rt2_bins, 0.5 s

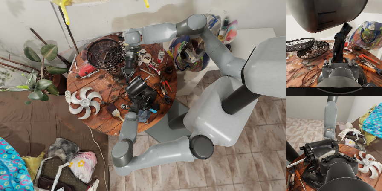R 520 120 317, -31 66 -68, 82 54 16, 0. L 461 46 120, 38 -85 -38, -91 -41 1, 55. Camera 238 319 1190, 16 -22 -96, -81 -59 0

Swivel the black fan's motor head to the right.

0 129 128 128 128 128 128 255 128 128 128 128 128 128 132
